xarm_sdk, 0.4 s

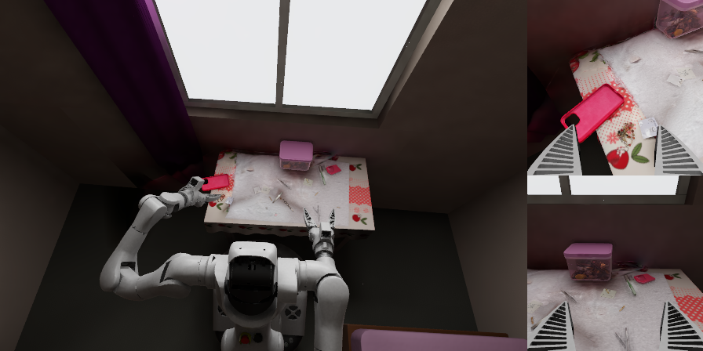R 333 -267 169, 92 -2 -39, -2 -100 1, 119. L 431 254 129, 54 -28 -79, -50 -86 -4, 101. Camera -126 -44 1389, 46 3 -89, 4 -100 -1
right.set_servo_cartesian([332.5, -266.7, 169.1, 178.9, -67.1, -0.2])
right.set_gripper_position(842)
left.set_servo_cartesian([430.7, 254.2, 128.9, -177.4, -37.6, -31.8])
left.set_gripper_position(718)

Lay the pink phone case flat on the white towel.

right.set_gripper_position(841)
left.set_servo_cartesian([471.1, 260.1, 111.3, -174.1, -25.8, -46.8])
left.set_gripper_position(724)
